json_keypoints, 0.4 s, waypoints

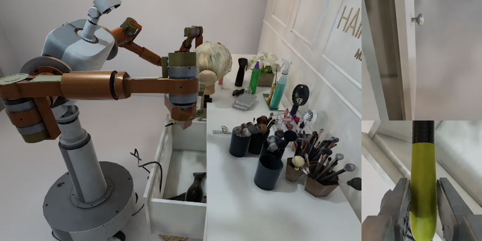R 352 12 36, -11 46 -88, 62 -66 -42, 15. L 427 464 68, -1 1 -100, -100 1 1, 84. Camera 459 -862 643, -8 82 -56, 99 10 0
{"right": {"points": [364.5, -43.4, 141.4, 340.6, 23.4, 43.0, 362.4, 0.5, 28.4]}, "left": {"points": [428.0, 463.4, 188.2, 374.7, 465.1, 68.8, 478.6, 463.9, 67.7]}}

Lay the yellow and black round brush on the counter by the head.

{"right": {"points": [470.6, 6.0, 149.9, 480.5, 79.9, 55.3, 486.4, 63.6, 45.3]}, "left": {"points": [428.2, 463.4, 188.2, 374.7, 465.1, 68.9, 478.6, 463.9, 67.6]}}
